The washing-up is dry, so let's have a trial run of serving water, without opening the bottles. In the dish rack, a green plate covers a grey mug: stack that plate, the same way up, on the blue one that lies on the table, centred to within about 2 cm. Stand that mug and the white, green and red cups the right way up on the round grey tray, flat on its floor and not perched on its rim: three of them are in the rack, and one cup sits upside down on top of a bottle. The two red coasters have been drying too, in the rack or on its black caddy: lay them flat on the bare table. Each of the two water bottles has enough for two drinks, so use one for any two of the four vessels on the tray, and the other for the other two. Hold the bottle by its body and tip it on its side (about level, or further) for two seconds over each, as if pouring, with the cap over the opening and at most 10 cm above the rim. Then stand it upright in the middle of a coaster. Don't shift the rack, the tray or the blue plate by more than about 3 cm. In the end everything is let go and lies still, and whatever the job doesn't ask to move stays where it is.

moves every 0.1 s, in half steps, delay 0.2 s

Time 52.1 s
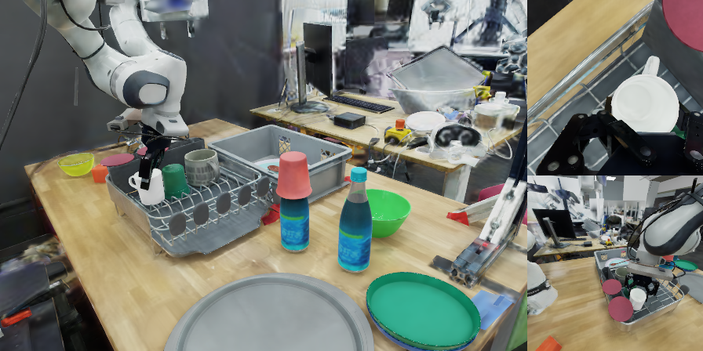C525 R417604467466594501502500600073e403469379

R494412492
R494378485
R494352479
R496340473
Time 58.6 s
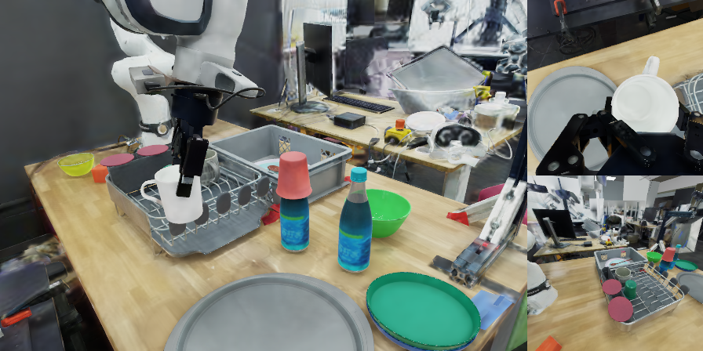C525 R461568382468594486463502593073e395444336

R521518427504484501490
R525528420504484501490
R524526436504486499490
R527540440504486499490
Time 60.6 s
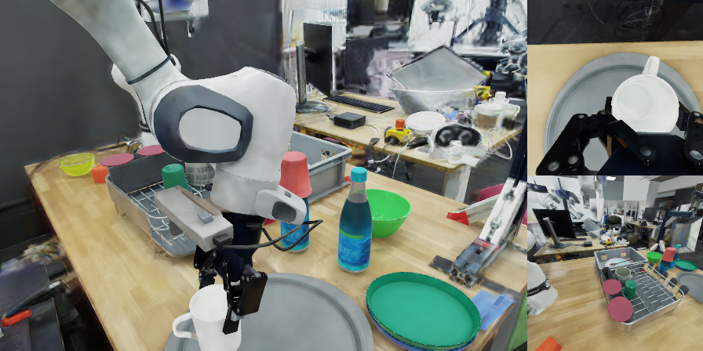C525 R477605345471593478440500580073e417454343

R513538492504496499490
R511532498
R511528499505498498490
R510526501507498498490
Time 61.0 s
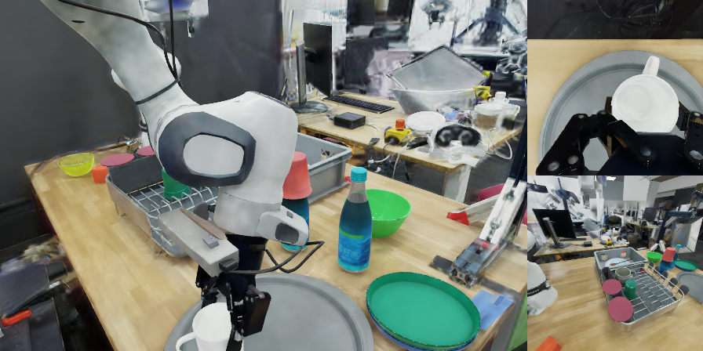C525 R477610343471593476438501579073e421457345

R508526503507498498490
R507526504506498500490
R507528504506500500490
R506522506506500500490
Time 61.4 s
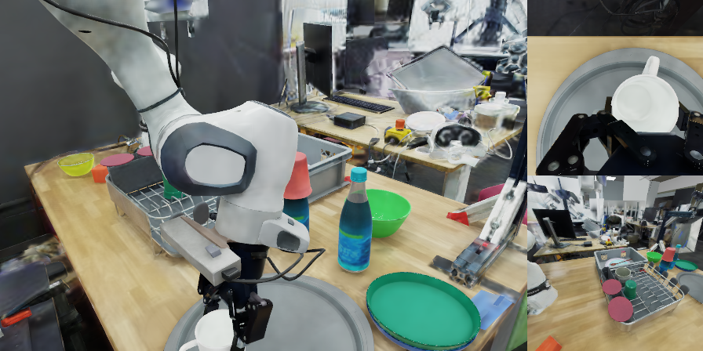C525 R478613343472593476438502578073e423459346

R507518504507500498490
R506512506507500498490
R504508506507500498490
R504506506506500500490
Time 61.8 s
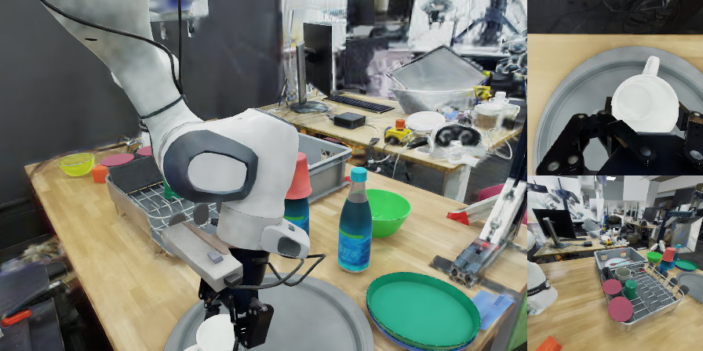C525 R478615343472593475438502578073e424460347

R504506506506500500490
R502506505506500500490
R503506503
R501504503
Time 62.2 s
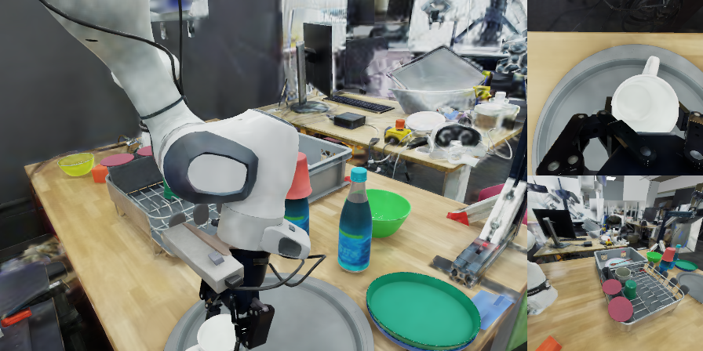C525 R478615343472593476437501578073e425460346

hold
hold
hold
hold
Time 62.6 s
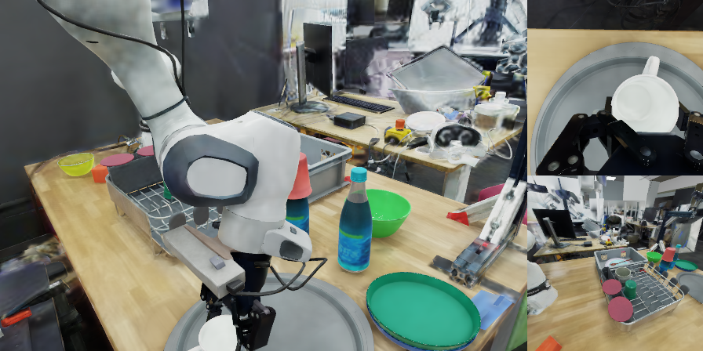C525 R478616343472594478437500578073e425461346

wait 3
R498502499
R498504499
R498506499
R498506499
R498506499500500500516
R498504499500500500516
R498504499500500500516
R498502499500500500510
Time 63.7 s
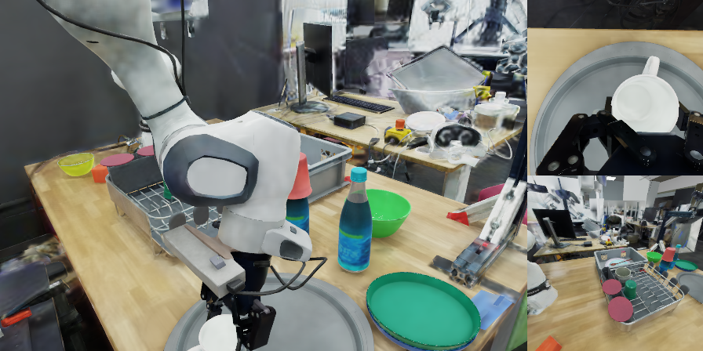C525 R478616344472594478437499578079e425461346

R508464503
R514428509
R514386528503498499500
R502354543505496498500
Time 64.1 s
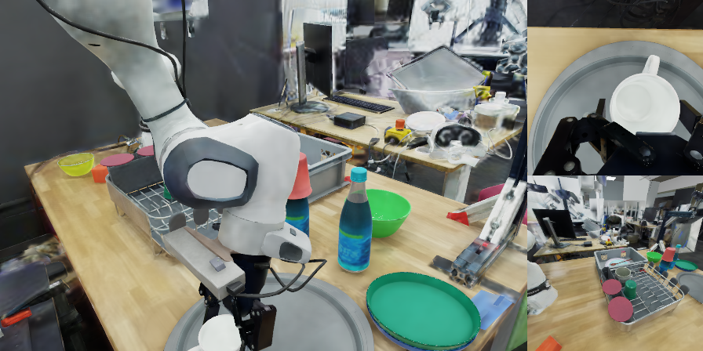C525 R480616344473594479437500578088e424460345

R479352573512488496500
R454364596518482491500
R437400599518480491500
R424430592517480493500
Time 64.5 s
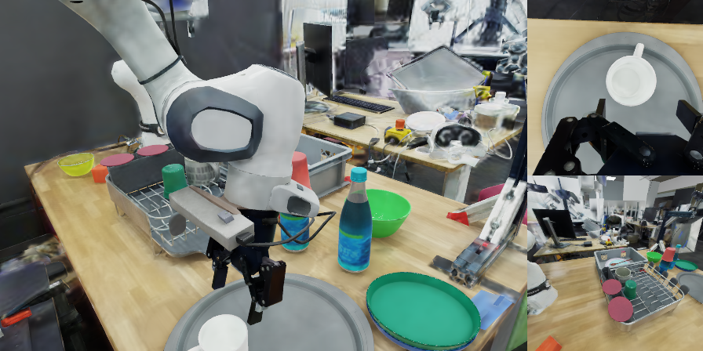C525 R483599354478596483434498575088e416453342

R425452582516482495500
R443470555512488496500
R451478555513488494500
R454480560514486490500
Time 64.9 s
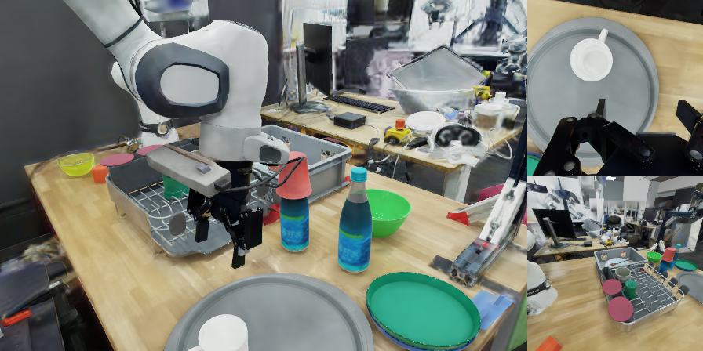C525 R476591368481598489428494569088e406448340

R449480574517486489500
R455482558513488492500
R452482560513488492500
R455482565513486492500
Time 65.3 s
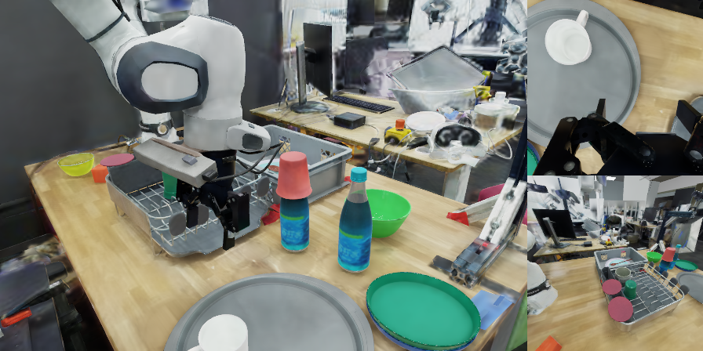C525 R471590378486599495424492564088e402446340

R451484574516484491500
R457486557513488492500
R455486558513488492500
R455486563513486492500
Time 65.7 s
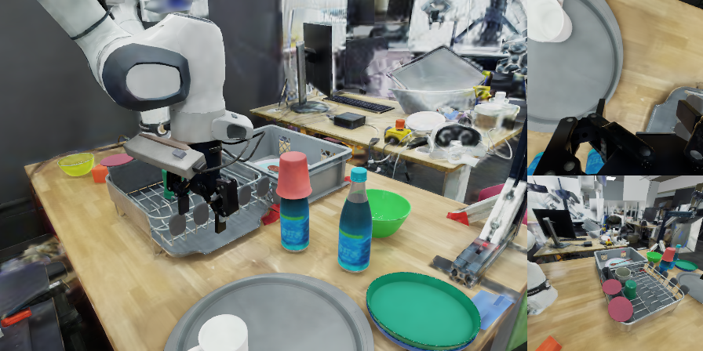C525 R467590390490599501419491558088e400446340

R452486572516484491500
R457488557513488492500
R457488559513488492500
R456488561513486492500
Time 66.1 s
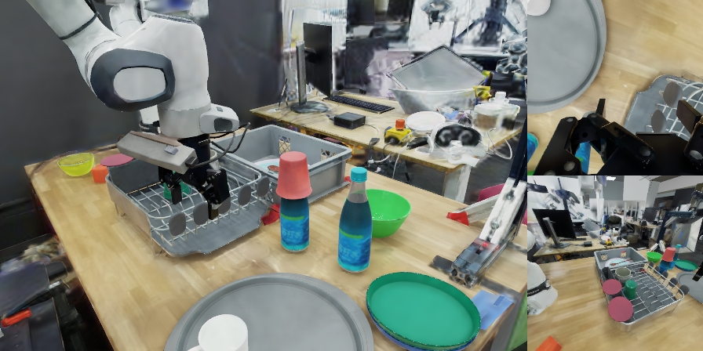C525 R461589402494599509415490552088e398446342

R454488573514484490500
R460490556511488491500
R461494558511488491500
R460496562513486492500
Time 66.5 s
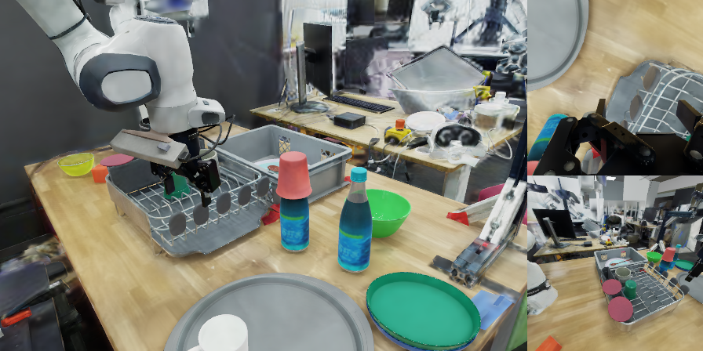C525 R456588413497599515412490546088e396446344

R458498574516484491500
R465500560511488493500
R464502562511486491500
R466500569511486491500
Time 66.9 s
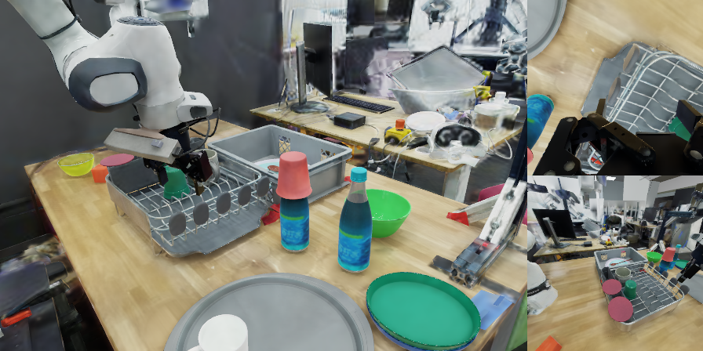C525 R452588422499598522409491540088e395446346

R461498582514484490500
R468498567511488493500
R469500572513486494500
R469500578513486492500
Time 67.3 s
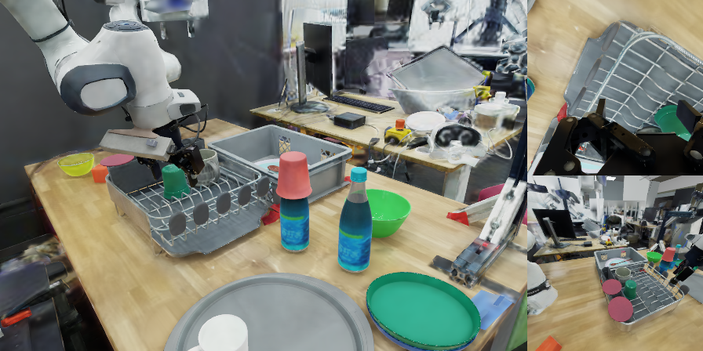C525 R447588432502596528406492534088e395447349

R468500588516484491500
R473502571511486491500
R470502574511486491500
R471502579513486492500
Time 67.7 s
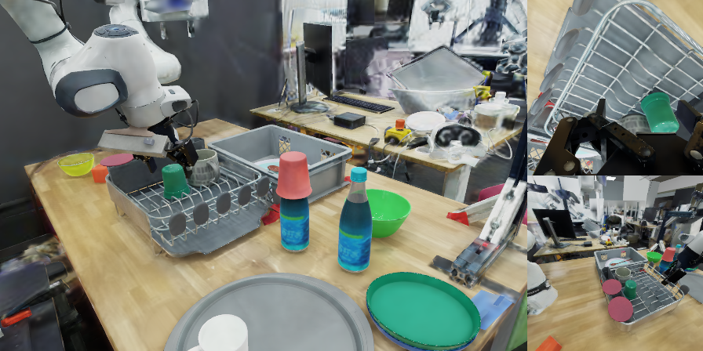C525 R442587443504594535404494527088e396449353

R468500586515486493500
R473500573513488494500
R481500563511488493500
R486500554509490492500
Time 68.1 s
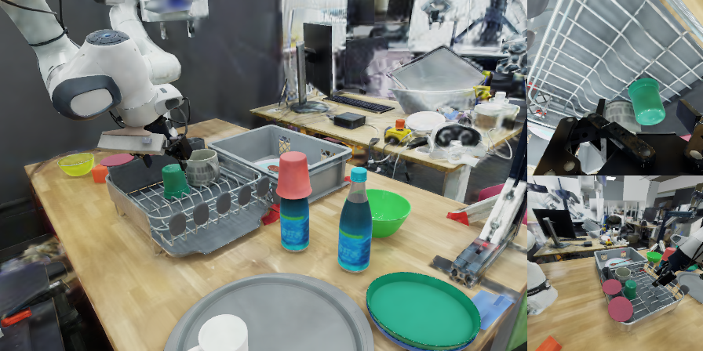C525 R437587454505591541402496521088e398451357

R487500550508490494500
R487500544508492494500
R489498538508492496500
R491498533506494496500
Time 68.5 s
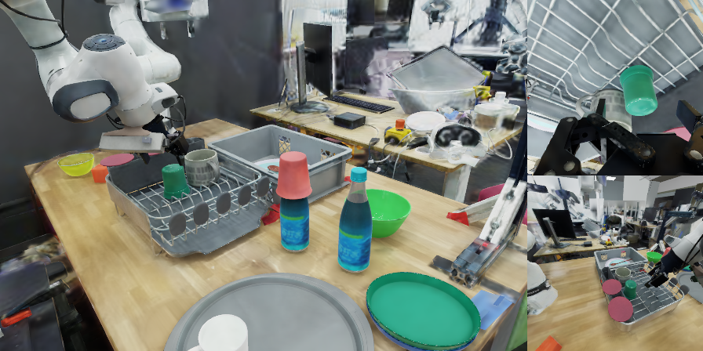C525 R433588462506589546401498516088e401454361

R495498528505494498500
R493498525505494498500
R492498525503494497500
R492498525504494495500
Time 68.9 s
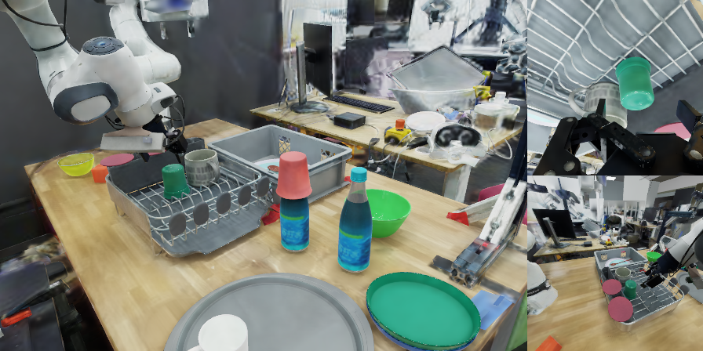C525 R432588466505587548401498514088e402455362

R493498521503494497500
R492498516503494497500
R494498513
R497496508
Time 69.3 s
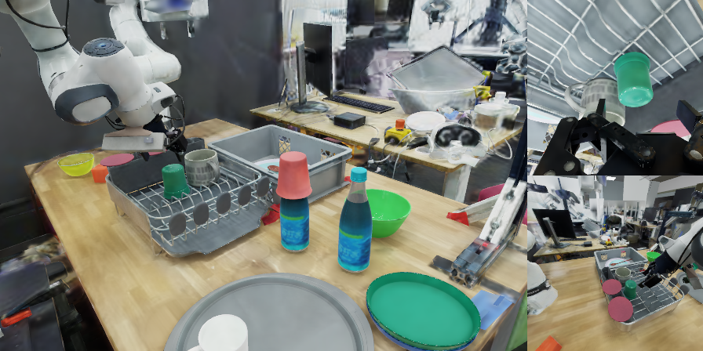C525 R432588468505587549401499513088e403456363

R500496506
R500496506
R498498506
R499498504
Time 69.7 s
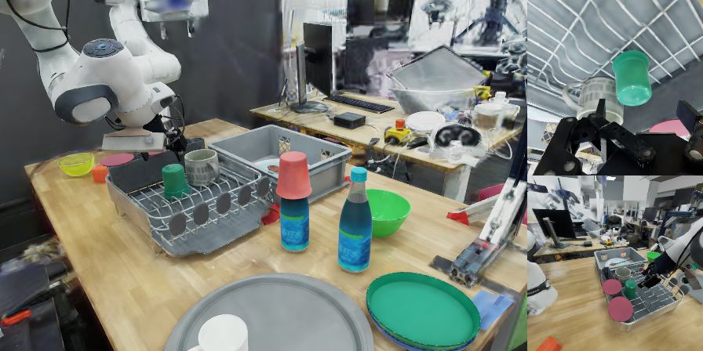C525 R432588468505587550401499512088e404456363

hold
hold
hold
hold
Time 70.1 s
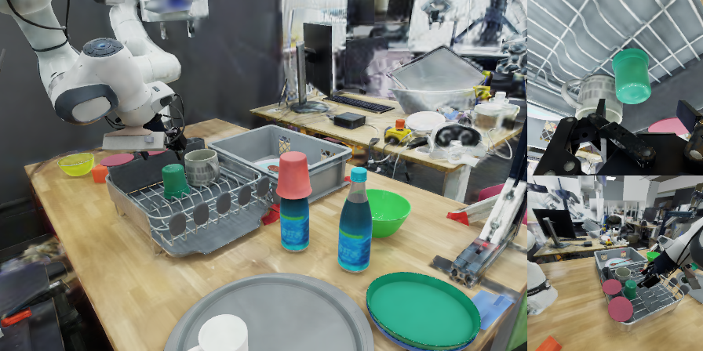C525 R431587469505586550401499511088e404457364

R501526515
R505550529
R507574542
R507590553
R507578547
R508568545
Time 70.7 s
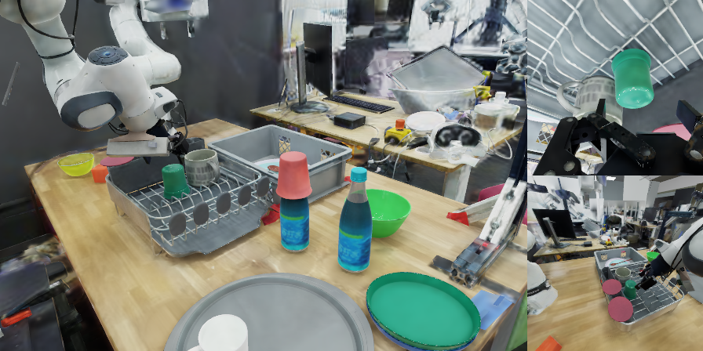C525 R432593472505586550401499511088e407461367

R507558541
R507544534
R507534528
R506522521
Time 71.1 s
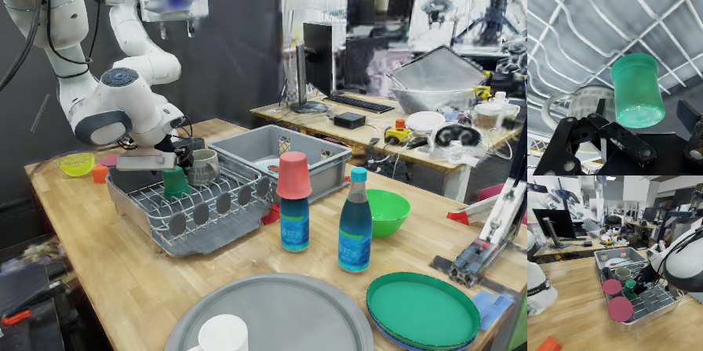C525 R432603477504586550401498511088e411469375

R504512514
R502504507499500497460
R501500504498500495460
R501498503498500495460
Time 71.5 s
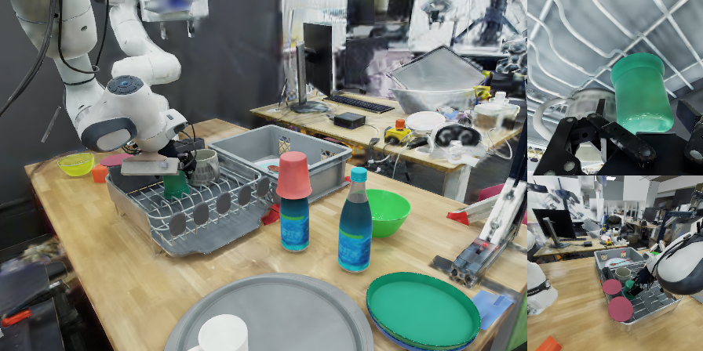C525 R433606480504586550401498511087e412473377

R497496501499500497460
R496494499500502500460
R499492496499504502460
R503492492499504502460
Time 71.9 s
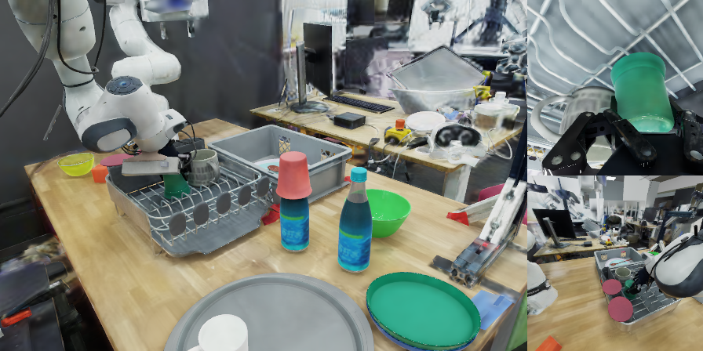C525 R433607481505586550401500510061e411473379

R500490494499502502460
R498474493
R498458495
R496422492
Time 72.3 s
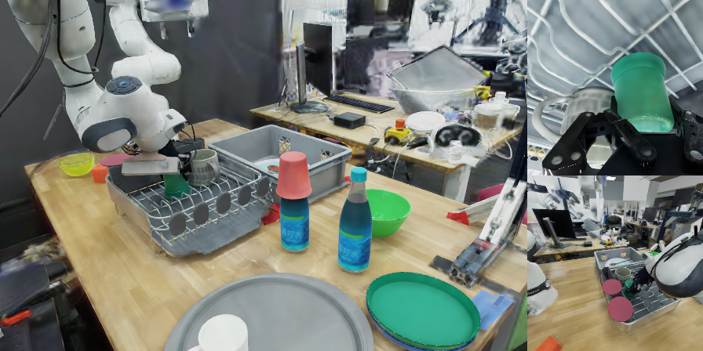C525 R433607481506586550401500511061e410473379

R493394489
R489368483
R486354478
R486390474
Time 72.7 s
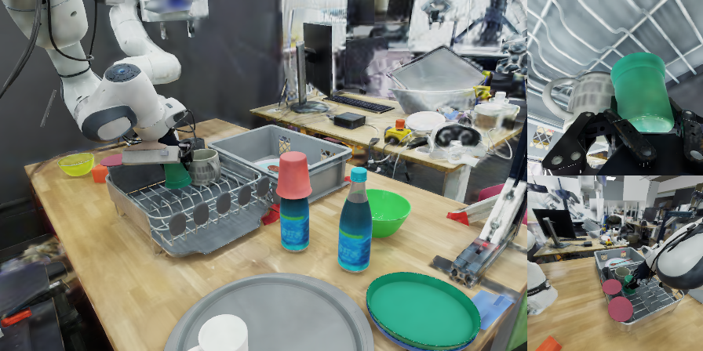C525 R435598483507586551401501511061e406468376

R483436469494500504490
R484480465494500504490
R486506468492500504490
R488512473492500504490
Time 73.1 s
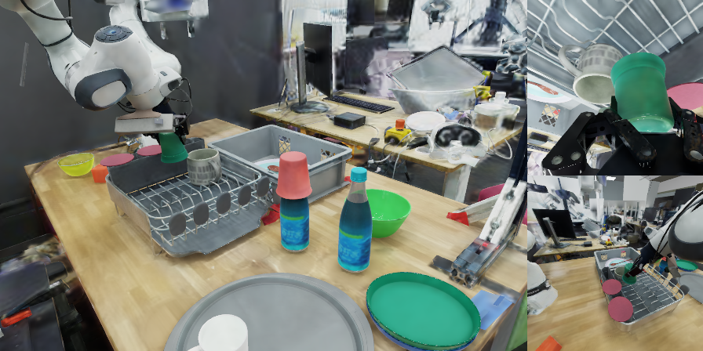C525 R434580483507585552401502512061e398458369

R490508480494500504490
R491502484
R493496489
R498494495
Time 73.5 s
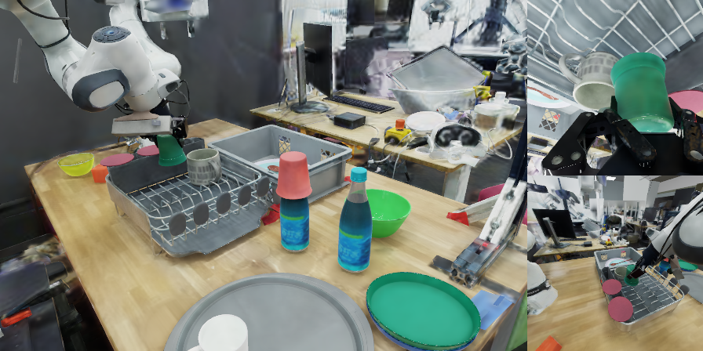C525 R433582481507586550401501512061e397458369

R499494497
hold
hold
R504504499
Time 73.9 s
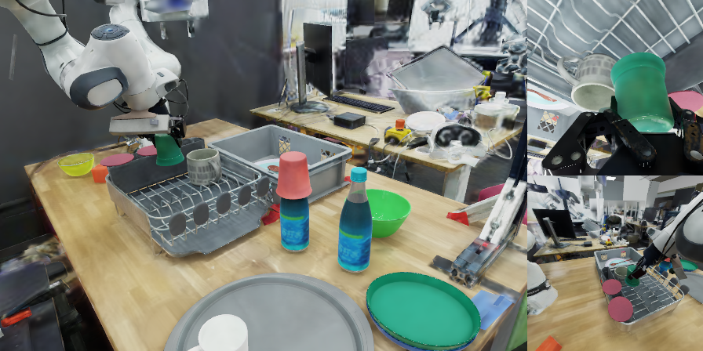C525 R432581480506587550401500512061e397457368

R504504501
hold
hold
R499502504
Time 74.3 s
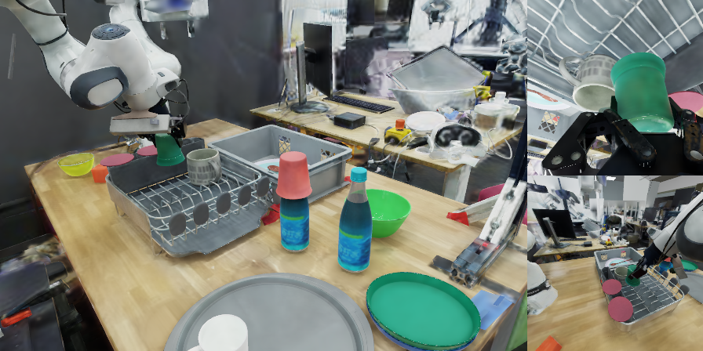C525 R433581479506587549401500512061e397457368

R499502504
R499502504
R499502504
hold
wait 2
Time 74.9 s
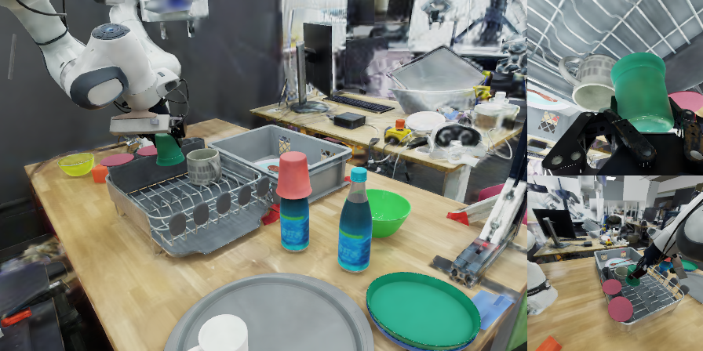C525 R433581479506587550401500512061e397457368

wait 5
R501498504
R512484483497508508490
R524472462494516517490
R535458440491524526490
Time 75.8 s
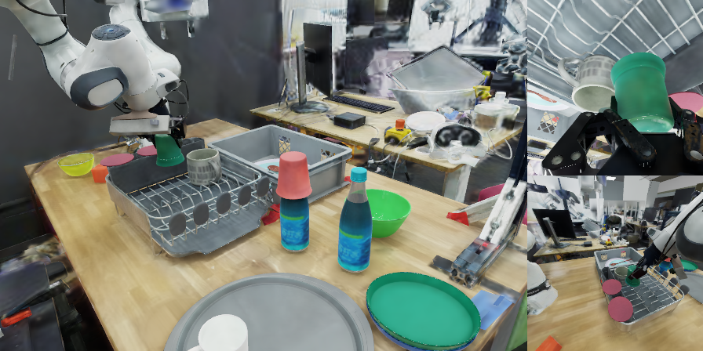C525 R433582479506587549401499512061e397456367

R541444423489528532490
R531444428490526528490
R527448422490528530490
R521458414489530532490
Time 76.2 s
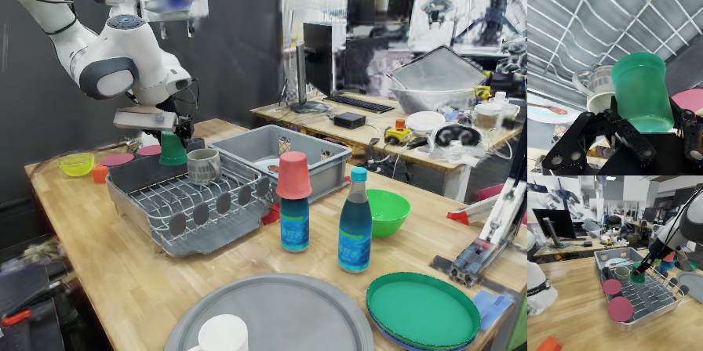C525 R439578473500589545403490522061e398454363

R514470422490526528490
R518474415490526530490
R522476412489530532490
R516480423492526529490
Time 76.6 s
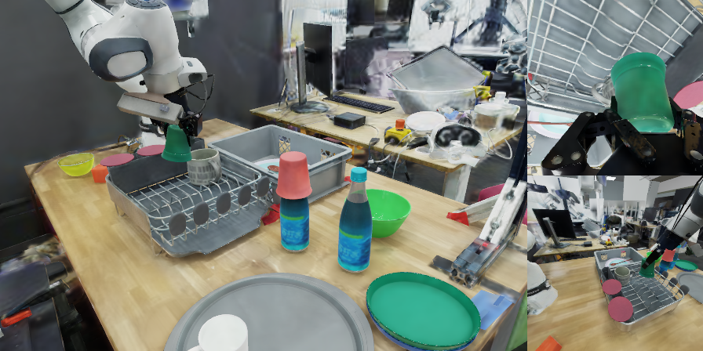C525 R445574464494591541408478534061e397451357

R519480420492528531490
R520482416491530533490
R515484427492526529490
R519484426492528531490
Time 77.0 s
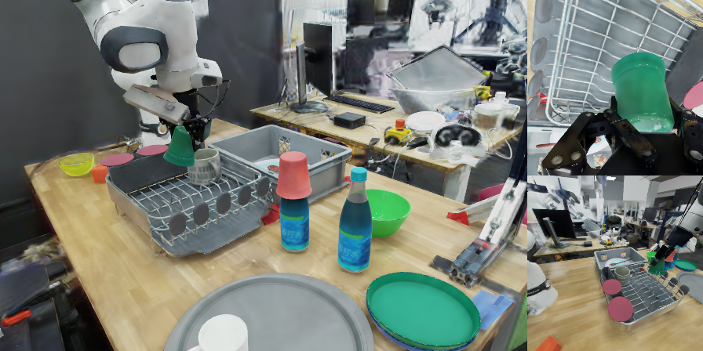C525 R451572453486592537417469546061e398449352

R520484424491530533490
R515484438494528530490
R522482436494528530490
R525480434493530533490
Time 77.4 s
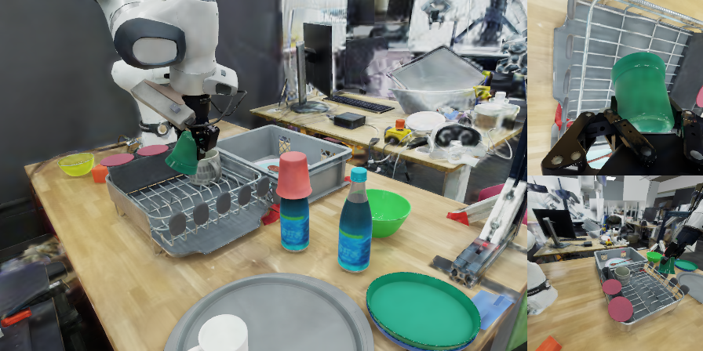C525 R456573441478592533428461558061e400448349

R519480445494528530490
R525482441493528532490
R527484440493530533490
R524486449494528530490
